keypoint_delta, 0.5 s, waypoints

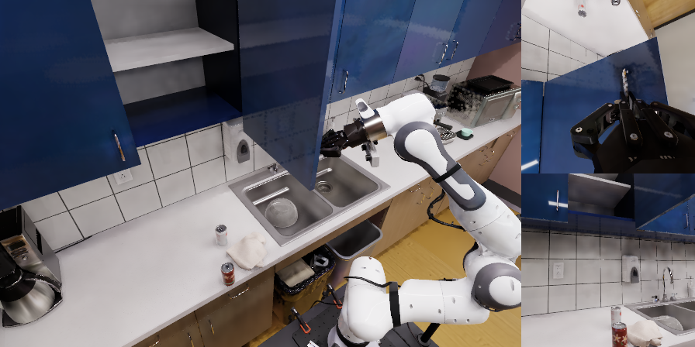R 159 529 771, -87 50 5, -7 -3 -100, 8. Camera 1200, 0 62 78, 100 0 0

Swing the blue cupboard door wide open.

R521501521498499486501501502
